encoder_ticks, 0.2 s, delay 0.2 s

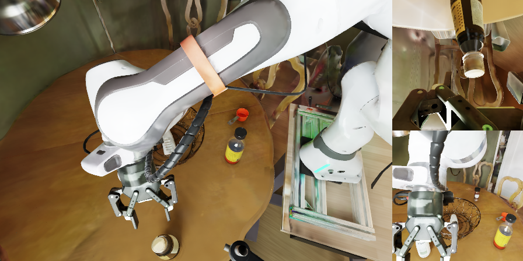R joints 27 21 2 -102 43 112 -112, 480 430 244, -35 54 -77, -87 -49 5, 72. Camera 363 465 732, 16 -52 -84, -95 -30 0
2353,2285,2069,890,2536,3325,779,72

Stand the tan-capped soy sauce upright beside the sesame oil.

2350,2296,2072,903,2561,3327,736,71
